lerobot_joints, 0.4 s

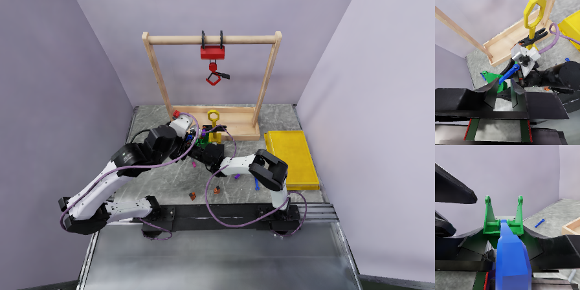R joints 61 112 63 65 -6 31, 233 209 280, 35 89 29, 87 -19 -46, 70. L joints -55 60 83 -57 -31 -2, 219 151 368, 84 -27 -47, -43 -86 -27, 30. Camera -184 0 968, 53 -1 -85, -1 -100 0
{"right_j1.pos": 61.2, "right_j2.pos": 112.1, "right_j3.pos": 63.2, "right_j4.pos": 65.4, "right_j5.pos": -6.1, "right_j6.pos": 30.7, "right_grip.pos": 81, "left_j1.pos": -55.0, "left_j2.pos": 59.5, "left_j3.pos": 82.6, "left_j4.pos": -56.9, "left_j5.pos": -30.7, "left_j6.pos": -1.9, "left_grip.pos": 35}

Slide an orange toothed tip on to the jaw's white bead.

{"right_j1.pos": 62.5, "right_j2.pos": 98.3, "right_j3.pos": 41.8, "right_j4.pos": 70.0, "right_j5.pos": -5.7, "right_j6.pos": 31.2, "right_grip.pos": 33, "left_j1.pos": -56.3, "left_j2.pos": 59.9, "left_j3.pos": 80.5, "left_j4.pos": -59.0, "left_j5.pos": -29.2, "left_j6.pos": -3.3, "left_grip.pos": 35}
